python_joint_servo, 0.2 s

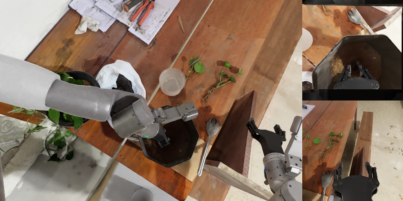R joints -8 21 0 -125 29 62 -10, 463 -239 124, 79 10 -60, 13 -99 1, 72. L joints -90 44 108 -120 -131 40 40, 309 36 85, 11 -33 -94, -68 -71 17, 26. Camera 218 43 751, 26 12 -96, 41 -91 0
right.servo_j([-0.141, 0.361, -0.009, -2.183, 0.512, 1.085, -0.182])
right.gripper.move(0.072)
left.servo_j([-1.564, 0.763, 1.885, -2.096, -2.286, 0.694, 0.699])
left.gripper.move(0.026)

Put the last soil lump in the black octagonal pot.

left.servo_j([-1.613, 0.821, 1.844, -2.132, -2.326, 0.726, 0.675])
